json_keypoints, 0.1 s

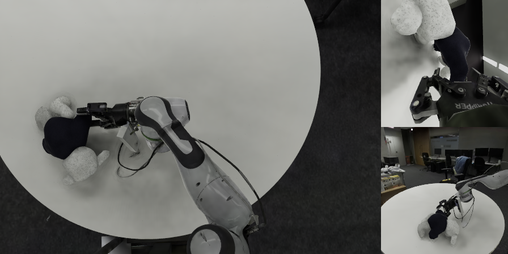R 617 175 92, 0 99 -16, 27 16 95, 88. Camera 419 -162 1243, 13 0 -99, -4 -100 0
{"arm": {"points": [617.4, 56.5, 111.0, 602.6, 166.5, 40.4, 632.0, 183.3, 142.6]}}

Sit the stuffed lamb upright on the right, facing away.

{"arm": {"points": [617.6, 57.9, 112.1, 603.0, 168.0, 41.7, 632.3, 184.7, 143.8]}}
